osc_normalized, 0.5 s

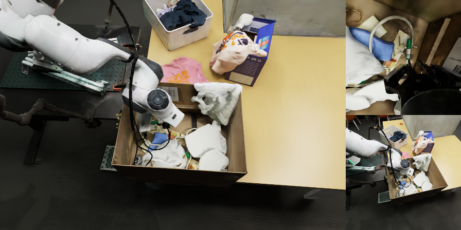R 536 -250 90, 0 31 -95, -25 92 30, 30. Camera 621 -731 1046, -5 46 -89, 99 10 0

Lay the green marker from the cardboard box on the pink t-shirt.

[-0.001, 0.023, -0.155, 0.000, 0.000, 0.000, 0.29]
